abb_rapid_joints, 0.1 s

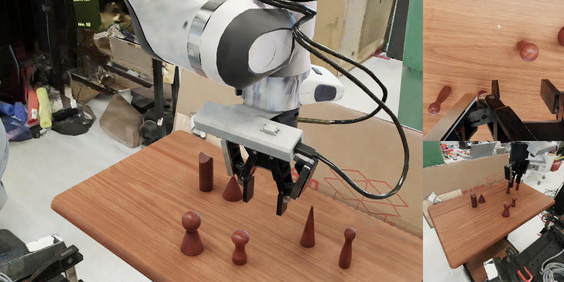R joints -9 23 4 -122 -4 145 -13, 566 -51 108, -2 -1 -100, -19 98 0, 52. Camera 74 -412 580, 62 59 -52, 69 -72 0
MoveAbsJ [-9.2,22.8,4.0,-122.4,-4.5,144.7,-12.5], vmax, fine, tool0;
g_MoveTo 52.0;

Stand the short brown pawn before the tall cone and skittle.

MoveAbsJ [-7.0,20.1,2.4,-128.6,-2.4,149.1,-0.7], vmax, fine, tool0;
g_MoveTo 51.6;
